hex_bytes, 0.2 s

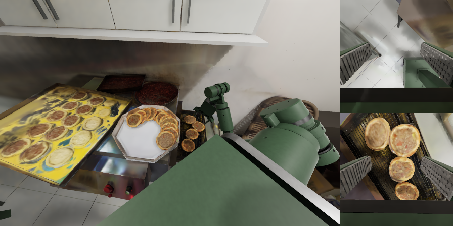R 228 657 580, -15 97 21, 77 25 -59, 85. L -580 524 6, -16 95 26, 81 -2 58, 85. Base. Head -36 45. Camera 792, 0 71 71, 100 0 0

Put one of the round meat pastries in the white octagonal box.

91472393E7E5816BF2000800800800800800800000800800800800800
